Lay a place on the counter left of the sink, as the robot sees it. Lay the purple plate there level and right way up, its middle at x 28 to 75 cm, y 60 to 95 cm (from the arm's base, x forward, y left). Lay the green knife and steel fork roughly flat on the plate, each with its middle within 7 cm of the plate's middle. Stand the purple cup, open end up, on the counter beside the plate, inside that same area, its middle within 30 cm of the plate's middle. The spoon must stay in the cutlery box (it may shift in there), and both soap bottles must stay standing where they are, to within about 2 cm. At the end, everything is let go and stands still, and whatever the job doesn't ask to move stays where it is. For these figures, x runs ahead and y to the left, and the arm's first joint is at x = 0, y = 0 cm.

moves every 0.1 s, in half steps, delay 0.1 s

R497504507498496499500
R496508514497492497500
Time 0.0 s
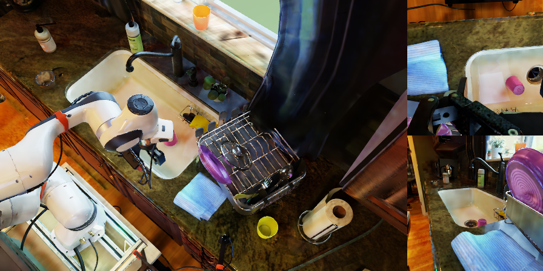C562 R458784383493600504428492569088e363705315

R491520531491482492500
R487530545487474486500
R483544565481460479500
R479554578476452474500
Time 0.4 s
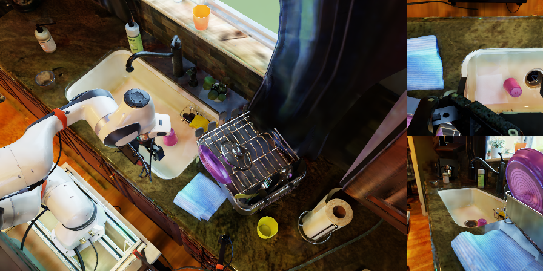C562 R456786388496600500423497564088e364704316

R478566593471442472500
R476574601468436469500
R478586602465432470500
R481594599462432471500
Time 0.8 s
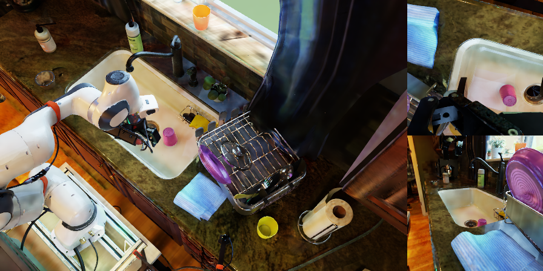C562 R451795402512598487409516538088e369701321

R487604590461432474500
R490612585459432478500
R493624577458434482500
R497632573457434484500
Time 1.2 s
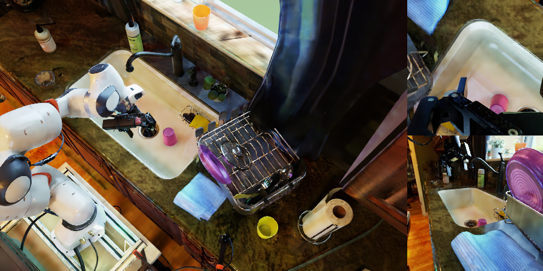C562 R448810415532592476405532499088e378697335

R499636574456436485500
R499640574455436487500
R500642581456438490500
R503644589458438491500
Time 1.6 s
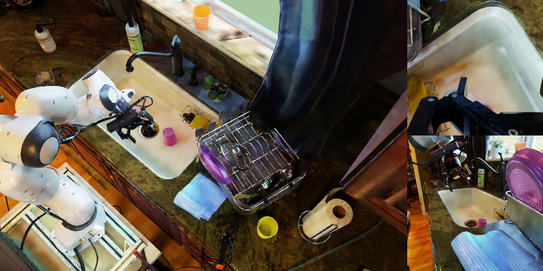C562 R447829423549582470416535458088e390696356

R512644599461442494500
R521642603462444497500
R536638613464448502500
R547636623465448505500
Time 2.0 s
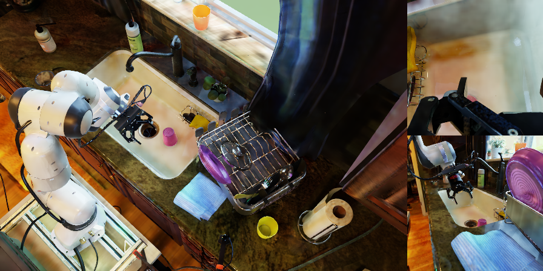C562 R447849435560575473436525428088e405705380

R557624625466452507500
R563616623468454508500
R558598608473462508500
R553582595477468508500
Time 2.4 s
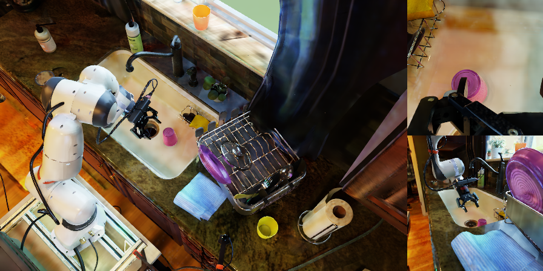C562 R453867451562575477455510411088e416720397

R541560572483476504500
R532542557487480501500
R521522537492486499500
R514508523494490498500
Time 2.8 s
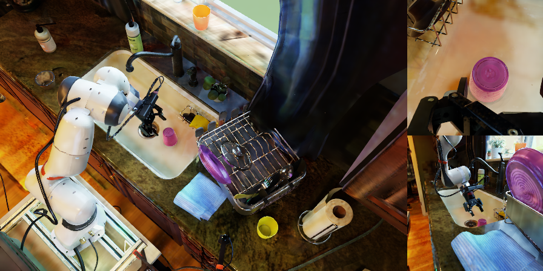C562 R457877460561576478465501406088e420730405

R512498514497494497500
R512492507498496495500
R513492506498496495500
R512492503498496495500
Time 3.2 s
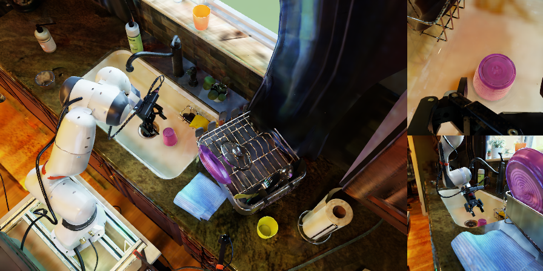C562 R458878462561576478466500406088e421732406

R510494502
R506496501
R504496502
hold
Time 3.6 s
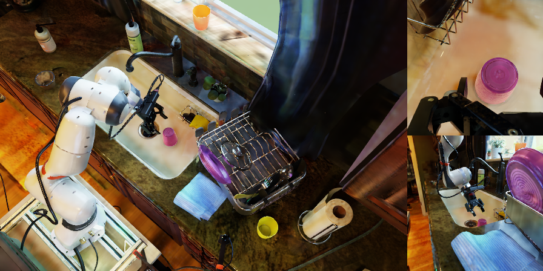C562 R459877463563575479468500405088e420732406

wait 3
R502510496
R505518493
R511536490
R516554487
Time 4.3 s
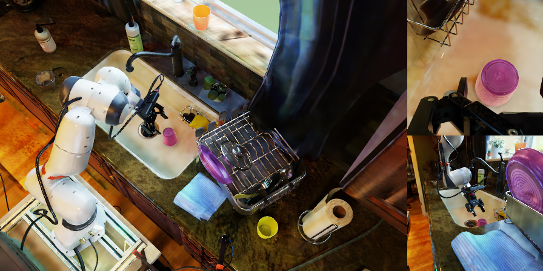C562 R460878462564574478468500405088e421733407

R520574489
R521588492
R517584496506504502500
R513576499507504503500
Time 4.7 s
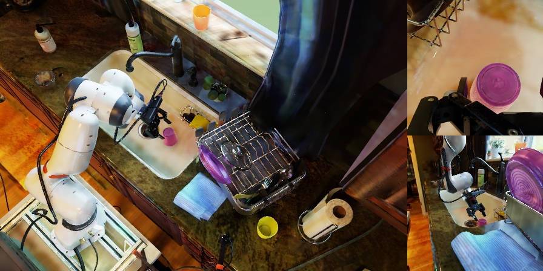C562 R464886459564573477469497405088e422738409

R507556505507504503500
R501540507507502503500
R496526509507502503500
R493516510509502504500
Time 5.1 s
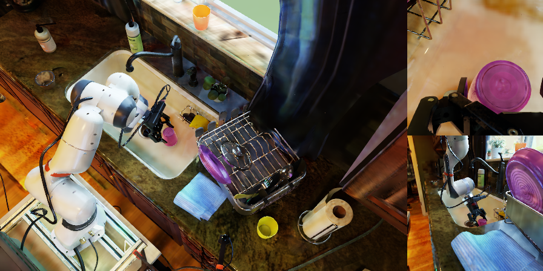C562 R466893458564573477469497405088e424744411

R492512508509504504500
R493510506507504503500
R493510506507504503460
R492510503507504503460
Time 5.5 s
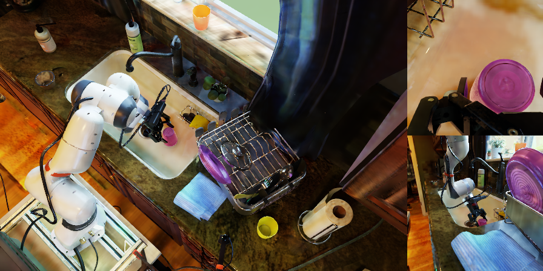C562 R466893459564573477469497405087e424744411

R492510503506502502460
R496508500504502502460
R498504499502500501460
R498504499502500501460
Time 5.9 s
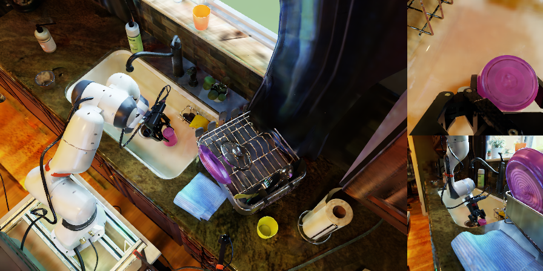C562 R465894459563574478468499405065e425744411

R498504499502500501460
R498504499502500501460
R498504499
R496504498
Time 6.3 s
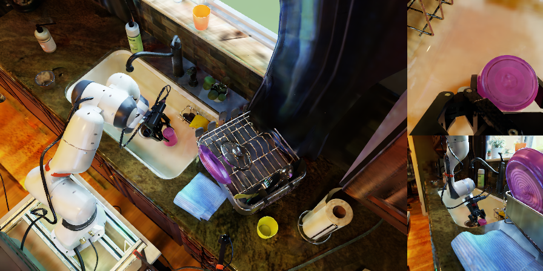C562 R466894459563574478468500405065e424744411

R496504498
R496504498
R496504498
R496504498
R496504498
R496496498
R496488498
R486468498504500502490
R476448496507500503490
R454416491515500506490
R435386483519498506490
R410358477528498506490
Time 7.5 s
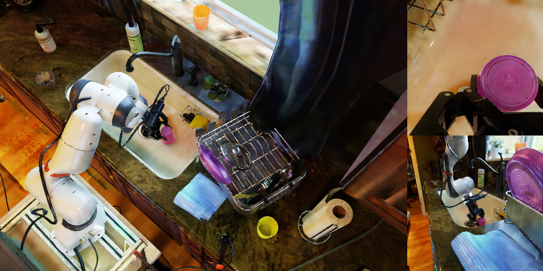C562 R462892461561577482467504406065e423740409

R390340468534496506490
R369334465540498508490
R359336463543498512490
R357342478543502516490
